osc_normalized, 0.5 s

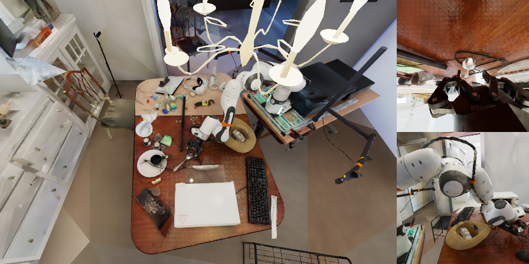R 808 56 40, 66 23 -71, -34 94 -1, 68. Camera 991 578 1195, -24 -49 -84, -90 43 0

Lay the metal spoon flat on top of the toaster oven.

[0.023, -0.018, -0.092, -0.020, 0.079, 0.001, -0.53]
